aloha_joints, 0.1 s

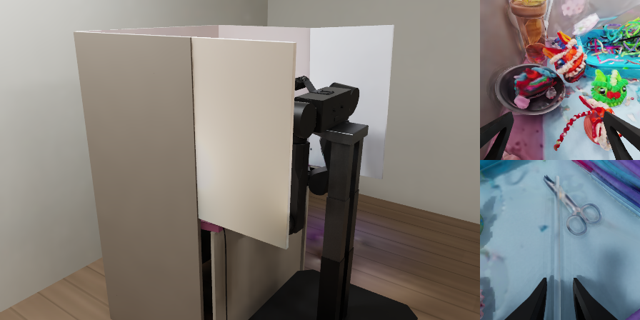R joints -7 -13 28 -88 29 -62 73, 400 -98 19, 51 -38 -77, -59 -80 0, 28. L joints -1 -5 1 113 6 0 -44, 444 222 119, 92 -2 -38, -2 -100 1, 99. Camera -660 1460 798, 55 -76 -34, -81 -58 0
[-0.025, -0.086, 0.022, 1.964, 0.103, 0.004, -0.762, 0.99, -0.128, -0.222, 0.486, -1.538, 0.500, -1.085, 1.282, 0.28]

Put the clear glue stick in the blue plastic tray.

[-0.025, -0.086, 0.022, 1.964, 0.103, 0.004, -0.762, 0.99, -0.130, -0.204, 0.519, -1.525, 0.458, -1.120, 1.259, 0.28]
